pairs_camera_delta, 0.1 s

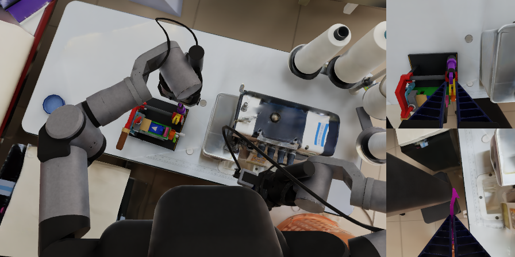R 162 199 1011, -49 24 84, 32 -85 43, 5. L -39 -85 1025, 2 14 99, 93 36 -7, 18. Camera 1159, 0 -18 -98

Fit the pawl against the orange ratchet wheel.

R: position x=-17 y=-11 z=-29 rotation rx=-1.0 ry=-2.9 rz=-0.4 grip=-5 | L: position x=+0 y=+0 z=+0 rotation rx=-0.1 ry=+0.0 rz=-0.1 grip=+1
